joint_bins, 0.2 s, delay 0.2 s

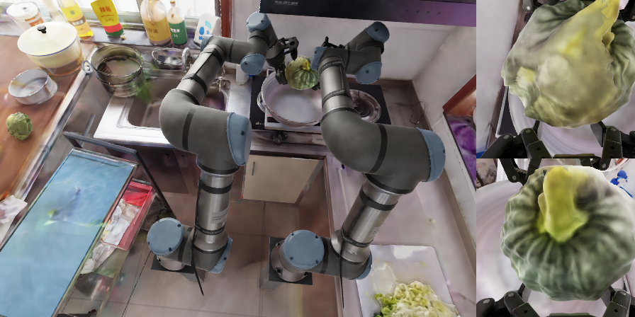R joints -94 -112 -77 -69 116 -89, 692 -281 287, 21 42 -88, 98 -8 19, 88. L joints -100 -118 -71 -64 66 74, 700 -155 291, 20 -45 -87, -98 -8 -18, 68. Camera -188 -9 1055, 51 2 -86, 8 -100 2

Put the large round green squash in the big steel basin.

128 128 128 128 128 127 255 128 128 128 128 128 128 200
